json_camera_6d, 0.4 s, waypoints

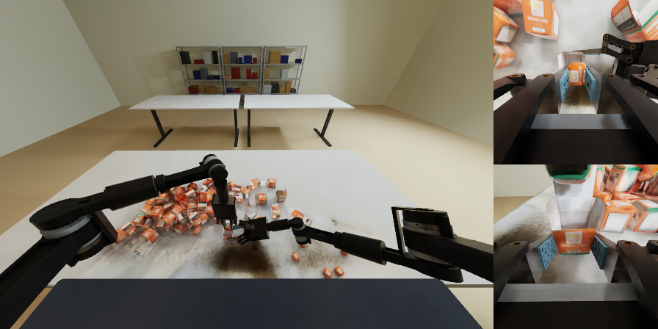R -84 369 737, -91 29 28, 4 -63 78, 47. L -91 305 683, 0 78 62, 100 2 -3, 23. Base. Camera 772, 0 -78 -63
{"right": {"position": [-0.084, 0.369, 0.737], "rotation": [-0.405, -0.722, -0.561, 0.040, -0.627, 0.778], "gripper": 0.047}, "left": {"position": [-0.091, 0.305, 0.683], "rotation": [0.032, -0.623, 0.781, 0.999, 0.016, -0.028], "gripper": 0.023}, "base": [0.000, 0.000, 0.000]}

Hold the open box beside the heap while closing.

{"right": {"position": [-0.083, 0.371, 0.739], "rotation": [-0.412, -0.719, -0.560, 0.042, -0.628, 0.777], "gripper": 0.045}, "left": {"position": [-0.105, 0.306, 0.687], "rotation": [0.029, -0.624, 0.781, 1.000, 0.015, -0.025], "gripper": 0.021}, "base": [0.000, 0.000, 0.000]}
